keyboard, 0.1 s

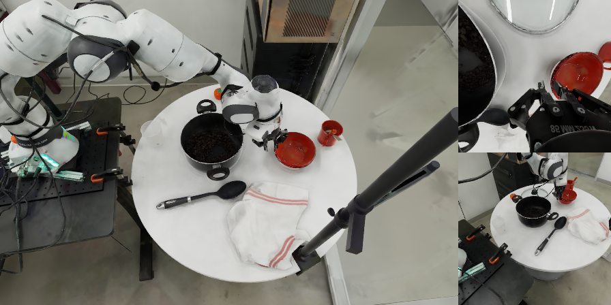R 162 854 562, 19 98 1, 98 -19 8, 30. Camera 939, 0 85 53, 100 0 0

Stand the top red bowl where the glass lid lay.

> r1 x1
